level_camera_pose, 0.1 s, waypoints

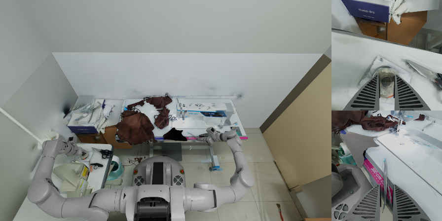R 323 1207 700, -53 74 41, 60 -1 80, 29. L -666 1191 537, -6 95 31, 98 0 20, 34. Camera 1233, 1 77 64, 100 -1 0
R581802425447574541560499580029 L333798384494595531598500520034

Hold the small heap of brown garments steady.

R581800425447574541560500580030 L334795384493595530598501520036
